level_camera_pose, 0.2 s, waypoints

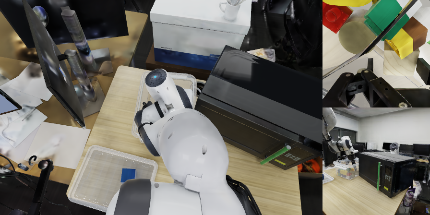R 79 824 410, 28 96 10, -62 9 78, 67. Camera 889, 0 88 48, 100 0 0
R520706353528596510438509578067

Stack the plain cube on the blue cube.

R519709354526596513438507578068
